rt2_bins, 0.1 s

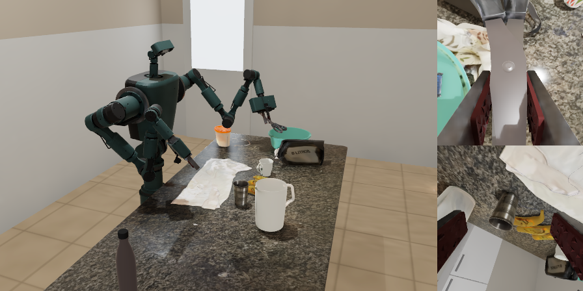R 324 -254 189, 60 18 -78, -56 78 -26, 62. L 476 449 204, 37 -31 -87, -65 -76 0, 19. Camera 948 -1679 847, -32 88 -34, 94 34 0

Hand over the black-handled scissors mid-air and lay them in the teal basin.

0 128 128 128 128 128 128 70 135 151 126 127 131 150 255
